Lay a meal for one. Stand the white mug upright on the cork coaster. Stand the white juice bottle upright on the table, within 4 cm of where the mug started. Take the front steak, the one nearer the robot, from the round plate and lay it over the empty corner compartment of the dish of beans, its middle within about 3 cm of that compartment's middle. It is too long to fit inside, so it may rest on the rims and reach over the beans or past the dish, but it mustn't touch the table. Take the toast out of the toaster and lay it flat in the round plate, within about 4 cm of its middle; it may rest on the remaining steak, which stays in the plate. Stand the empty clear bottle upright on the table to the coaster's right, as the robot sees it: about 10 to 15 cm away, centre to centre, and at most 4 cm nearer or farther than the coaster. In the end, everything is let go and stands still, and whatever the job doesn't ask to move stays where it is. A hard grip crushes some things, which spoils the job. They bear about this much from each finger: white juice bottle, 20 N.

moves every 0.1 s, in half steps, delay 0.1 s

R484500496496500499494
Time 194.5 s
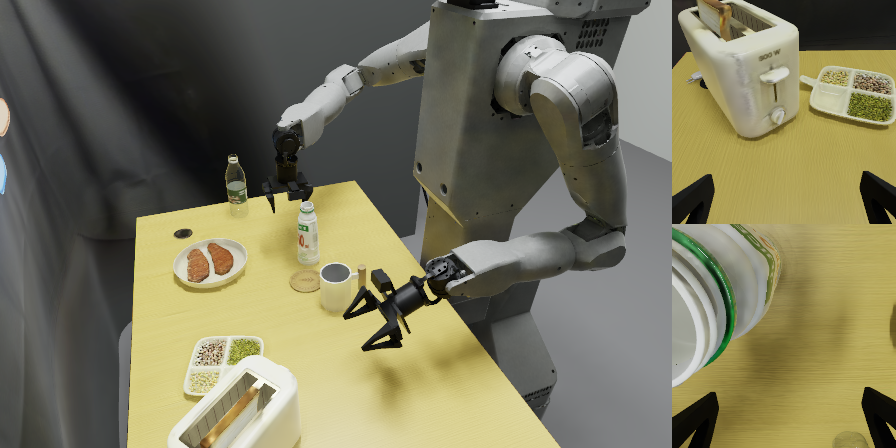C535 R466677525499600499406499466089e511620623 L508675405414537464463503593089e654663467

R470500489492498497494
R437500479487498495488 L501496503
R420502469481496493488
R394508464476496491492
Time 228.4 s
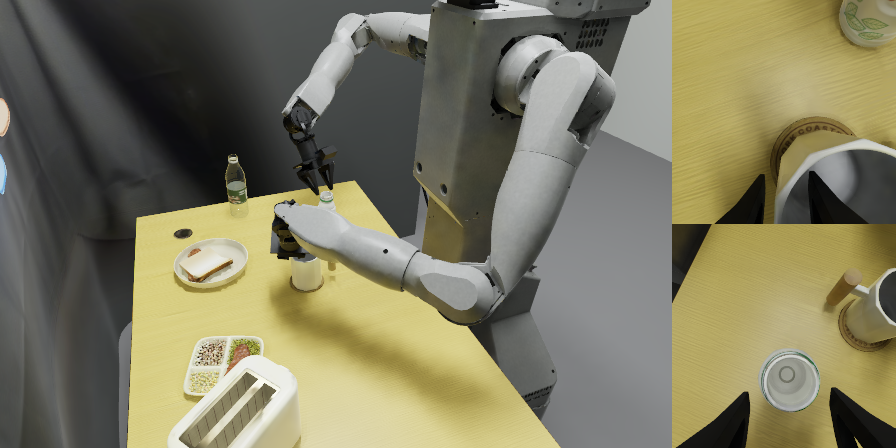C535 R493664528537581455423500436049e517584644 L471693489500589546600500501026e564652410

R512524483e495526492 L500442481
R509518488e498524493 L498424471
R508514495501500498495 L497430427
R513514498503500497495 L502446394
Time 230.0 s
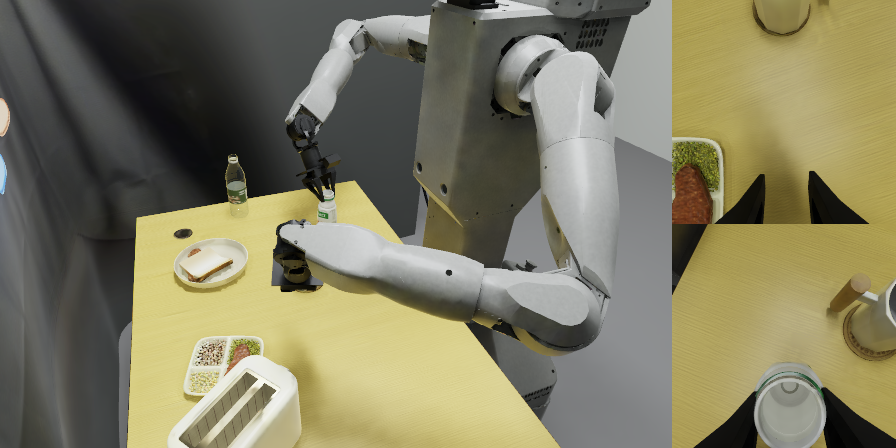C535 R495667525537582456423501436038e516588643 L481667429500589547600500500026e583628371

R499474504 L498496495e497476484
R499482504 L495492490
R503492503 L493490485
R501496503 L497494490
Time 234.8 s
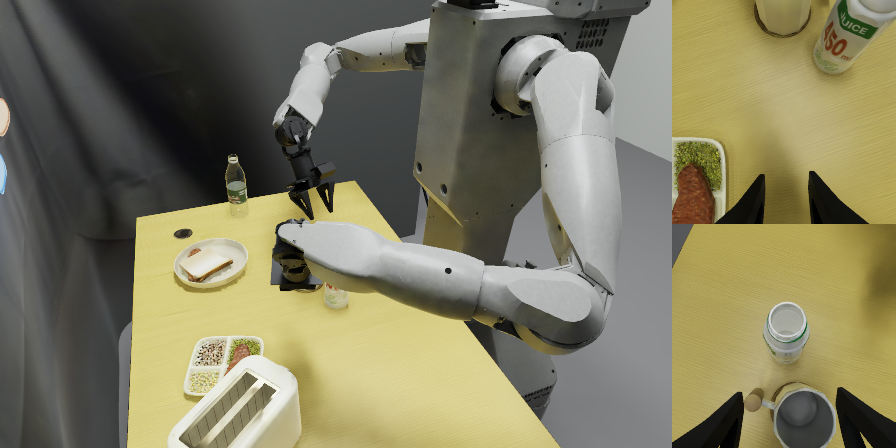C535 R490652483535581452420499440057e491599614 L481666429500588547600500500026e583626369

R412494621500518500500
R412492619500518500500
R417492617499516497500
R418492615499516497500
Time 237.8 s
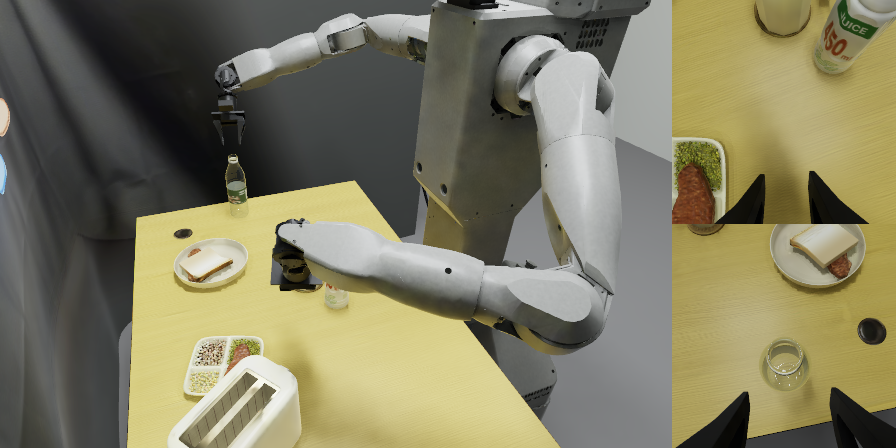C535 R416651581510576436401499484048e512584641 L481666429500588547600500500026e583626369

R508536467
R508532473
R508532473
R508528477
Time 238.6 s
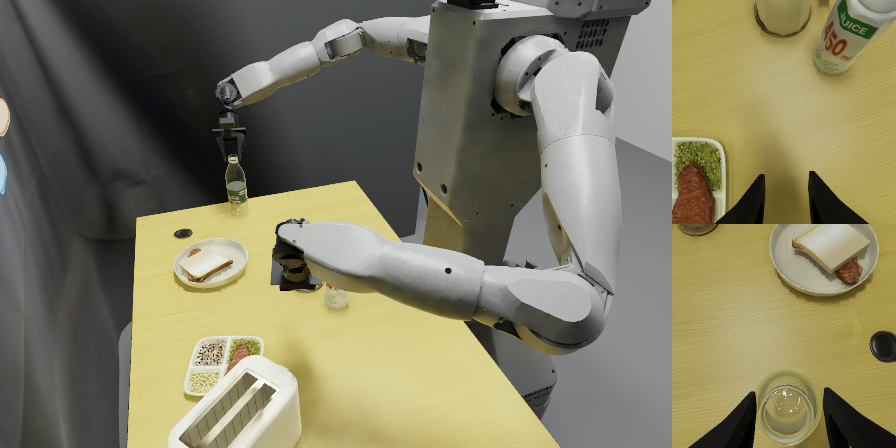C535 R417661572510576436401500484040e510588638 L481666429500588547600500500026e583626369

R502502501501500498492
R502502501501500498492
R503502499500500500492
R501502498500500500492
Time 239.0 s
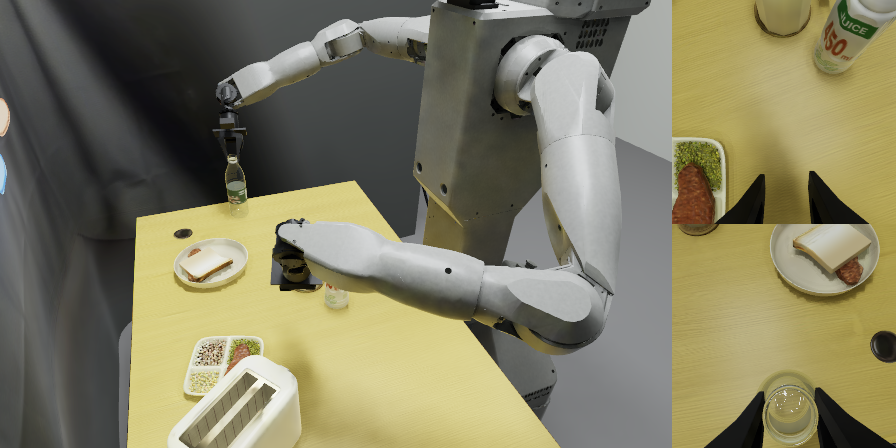C535 R417661572511576436401500484031e510588638 L481666429500588547600500500026e583626369

R500502500500500500495
R500502500500500500495
R501492498500500500506
R501482498
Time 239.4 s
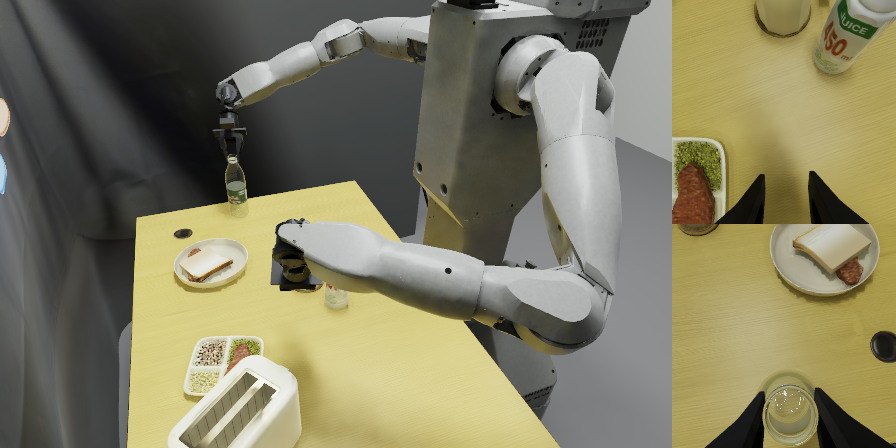C535 R417661572511576436401500484030e510588638 L481666429500588547600500500026e583626369

R500470500
R499462504
R495466507
R495474507
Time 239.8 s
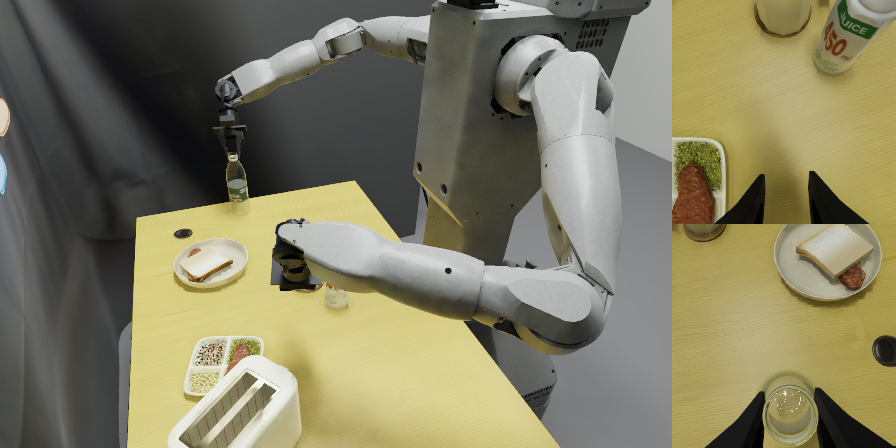C535 R418657571512576436401501483030e510587639 L481666429500588547600500500026e583626369

R498486506
R499492502
R499494504
R499494504
R499494504
R499494504
R499496504
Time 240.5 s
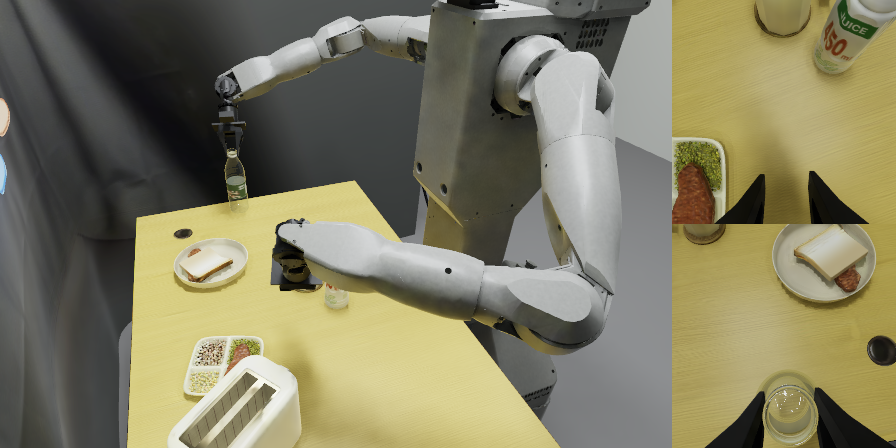C535 R418655571511576436401500483030e511586639 L481666429500588547600500500026e583626369

hold
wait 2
R509500488
R518500479
R538500459
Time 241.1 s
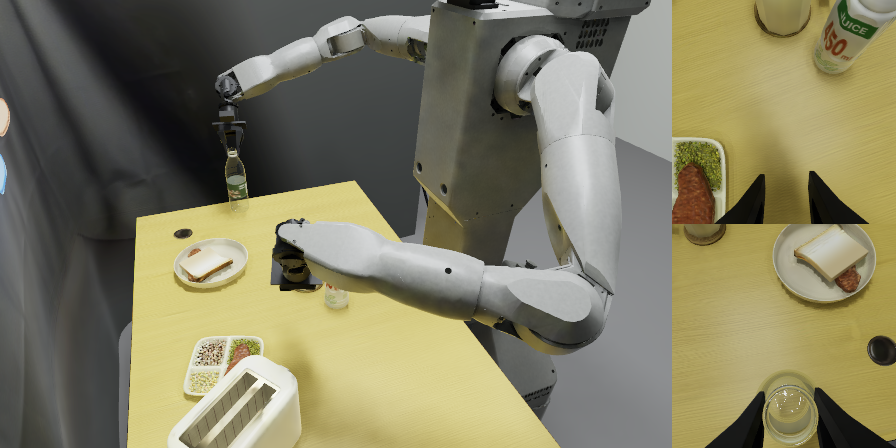C535 R419655570511576436401500483030e512585640 L481666429500588547600500500026e583626369

R554502445
R575504427
R586506416
R592506410
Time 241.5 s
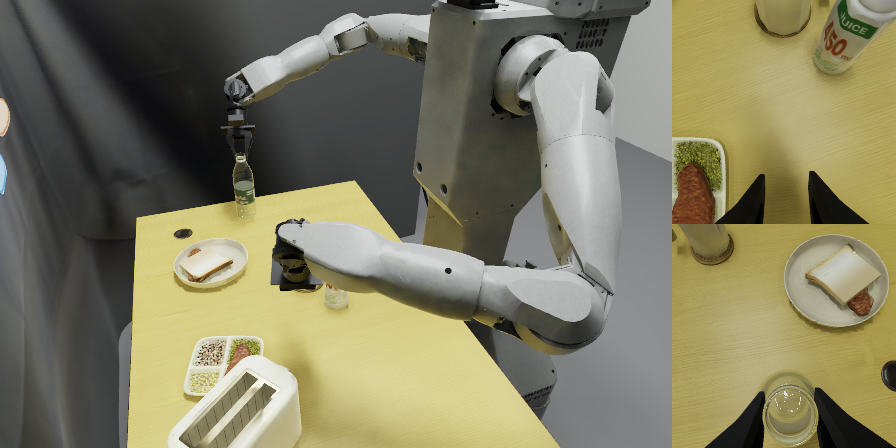C535 R427654560509576436401499484030e515584643 L481666429500588547600500500026e583626369

R590504409
R592504410
R592504410
R592504410
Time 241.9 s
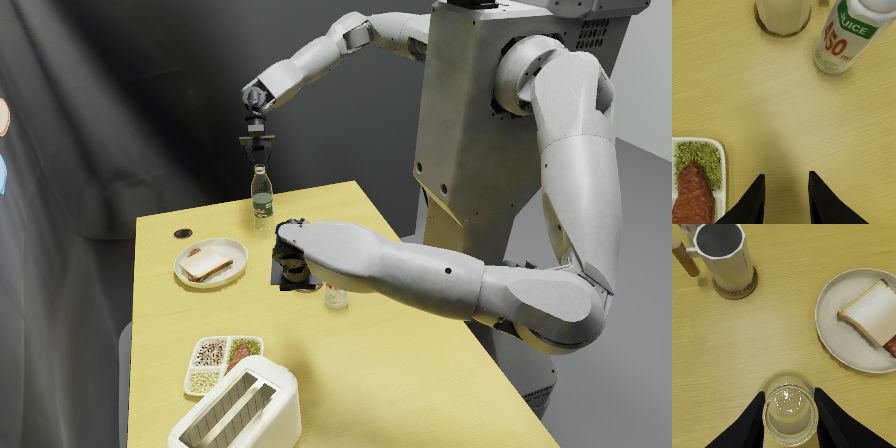C535 R446654539510576436401499484030e517583644 L481666429500588547600500500026e583626369

R593504408
R581504417
R575506421
R552518444
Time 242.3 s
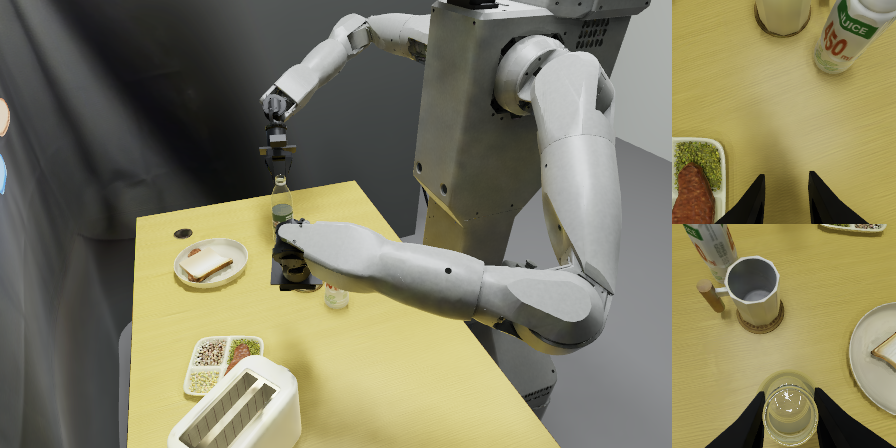C535 R463654522509576436401499485030e517585644 L481666429500588547600500500026e583626369

R534528464
R517534483
R510534491
R502522494
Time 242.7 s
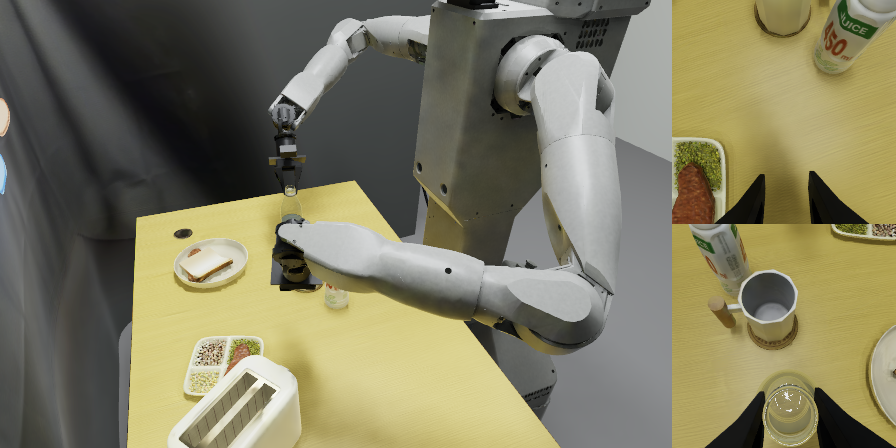C535 R469659516510576436401500484030e515587642 L481666429500588547600500500026e583626369

R499510496
R501502496
R501502496
R501502496
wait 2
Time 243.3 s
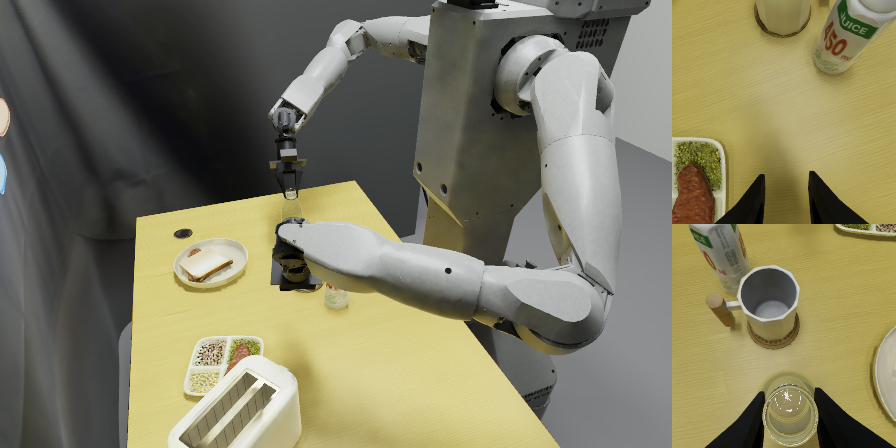C535 R469661516511576436401500484030e514588641 L481666429500588547600500500026e583626369

hold
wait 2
R500502500500500500521
R500500500500500500521
R500500500500500500513
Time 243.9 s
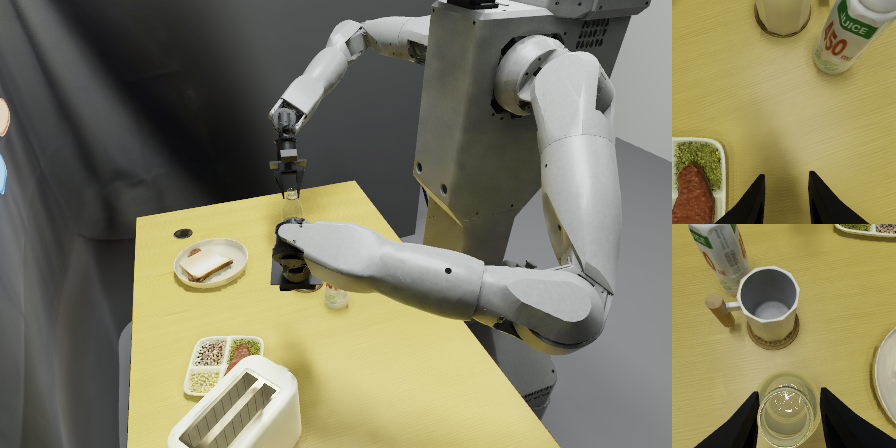C535 R469661516511576436401500484043e514588641 L481666429500588547600500500026e583626369

hold
hold
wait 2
R497486508
R497474514
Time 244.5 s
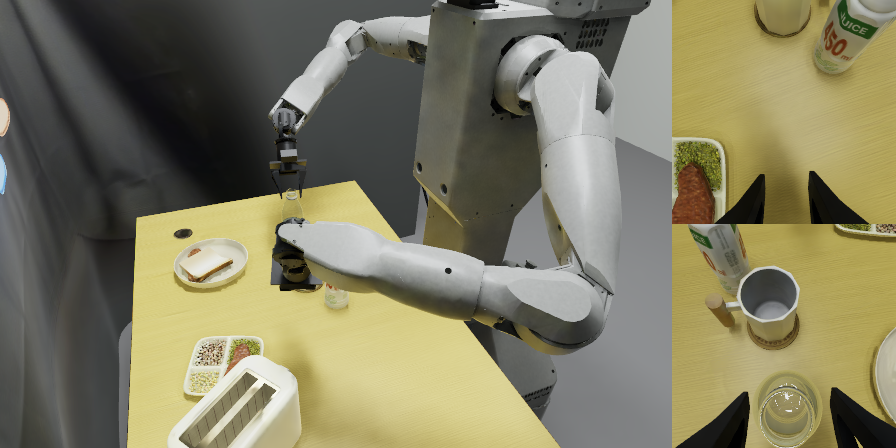C535 R469661516511576436401500484050e514588641 L481666429500588547600500500026e583626369

R494452528
R488434538
R484428556
R483432566
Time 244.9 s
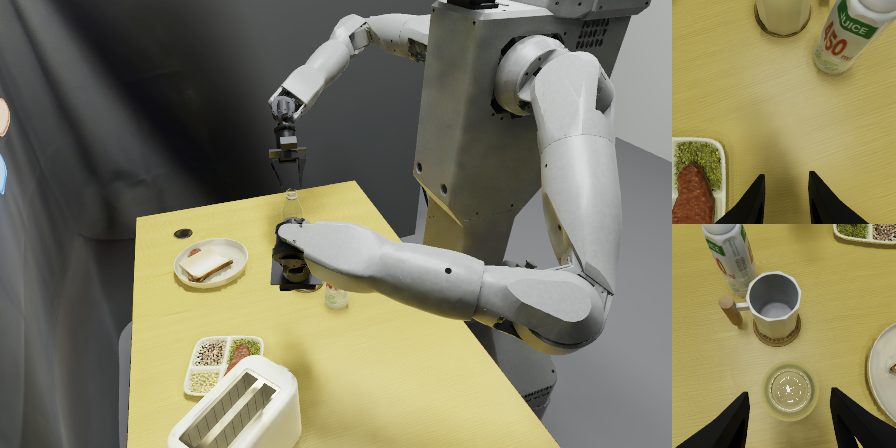C535 R469652520512576436402500482050e518584644 L481666429500588547600500500026e583626369

R486450569
R484462567
R489476547
R493486531
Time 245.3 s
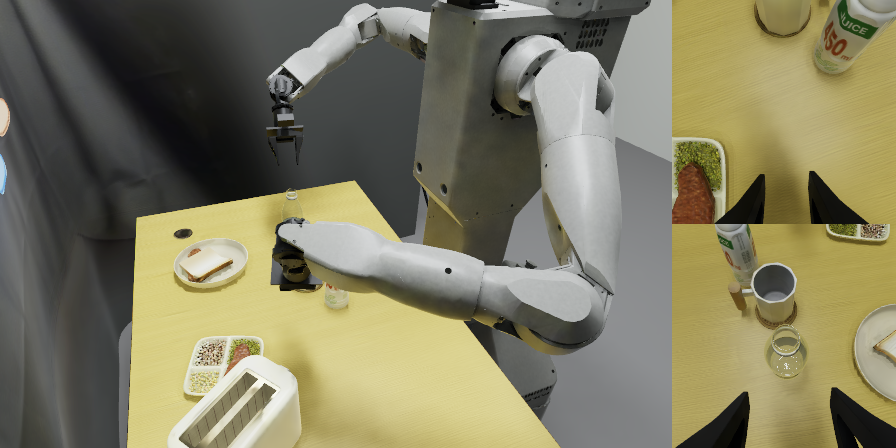C535 R467643531511576436402500482050e525578650 L481666429500588547600500500026e583626369

R496494516
R498496506
R499496504
R499496504
hold
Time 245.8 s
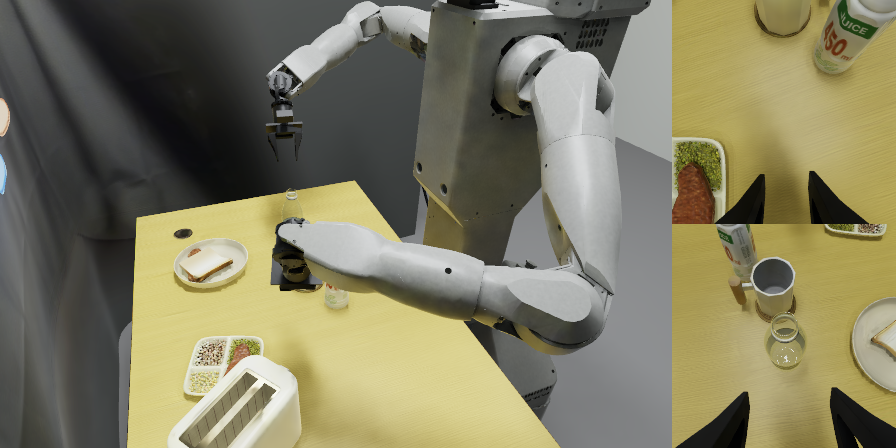C535 R466641535511576436401500483050e527576651 L481666429500588547600500500026e583626369

hold
hold
hold
hold
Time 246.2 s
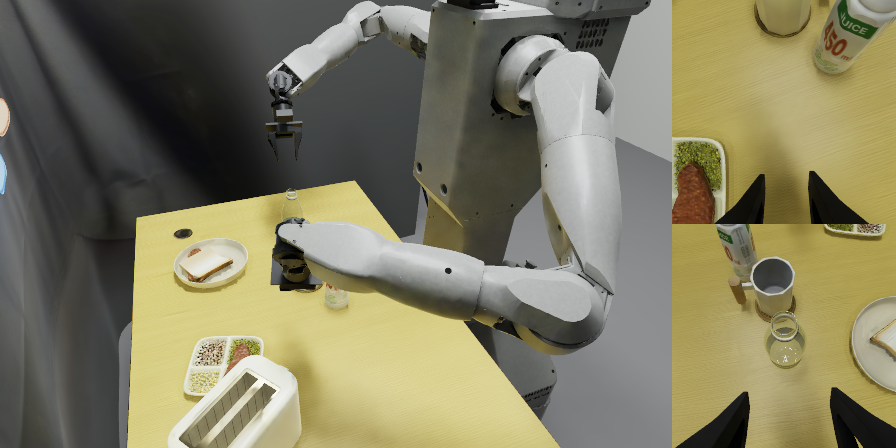C535 R466641535511576436401500483050e528576651 L481666429500588547600500500026e583626369

hold
hold
hold
hold
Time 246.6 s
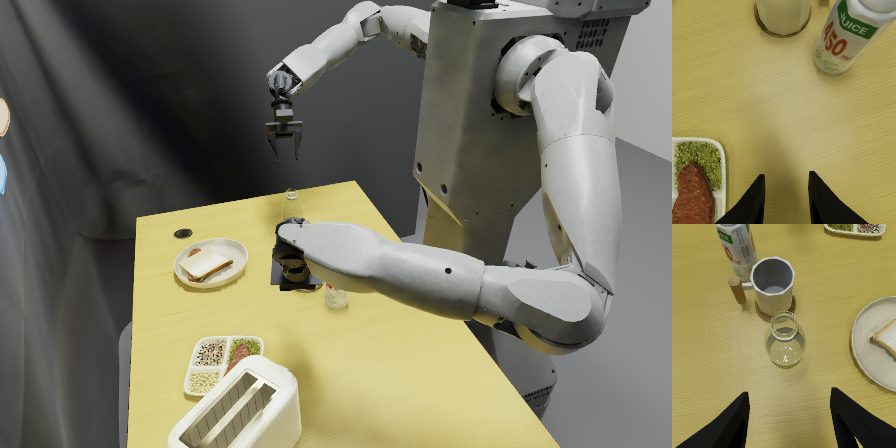C535 R466641535511576436401500483050e528576651 L481666429500588547600500500026e583626369

hold
hold
hold
hold
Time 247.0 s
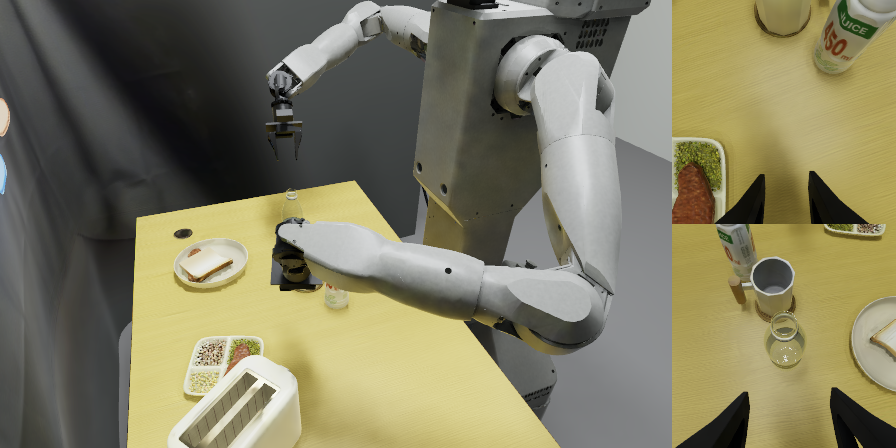C535 R466641535511576436401500484050e528576651 L481666429500588547600500500026e583626369

done
